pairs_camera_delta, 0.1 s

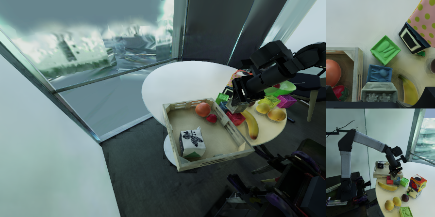R 345 -21 468, -9 26 96, 98 -14 13, 47. Camera 423, 0 -69 -72

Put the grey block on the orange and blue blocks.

position x=-1 y=+2 z=+2 rotation rx=+0.3 ry=-0.4 rz=-0.1 grip=-5
